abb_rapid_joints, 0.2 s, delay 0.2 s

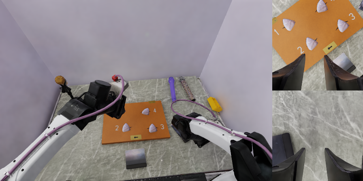R joints 23 90 52 -70 54 107, 230 -335 90, 16 -81 -56, -97 -23 7, 34. L joints -34 80 85 -45 2 -1, 312 89 278, 62 -45 -64, -57 -82 4, 33. Camera -52 11 808, 67 0 -75, -3 -100 -3
T_ROB_R: MoveAbsJ [23.2,89.9,52.2,-69.9,54.3,106.5], vmax, fine, tool0;
T_ROB_R: g_MoveTo 33.7;
T_ROB_L: MoveAbsJ [-33.5,80.2,85.0,-45.2,2.0,-1.4], vmax, fine, tool0;
T_ROB_L: g_MoveTo 33.3;

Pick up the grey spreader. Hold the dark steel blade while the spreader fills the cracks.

Stop;
